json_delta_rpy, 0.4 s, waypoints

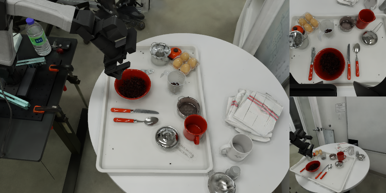R 447 22 220, 52 3 -86, 6 -100 1, 74. Camera 599 -579 1030, -5 52 -85, 100 9 0

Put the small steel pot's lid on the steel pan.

{"arm": {"position": {"x": -11.4, "y": 6.7, "z": -8.1}, "rotation": {"roll": 0.3, "pitch": 3.1, "yaw": 0.4}}}
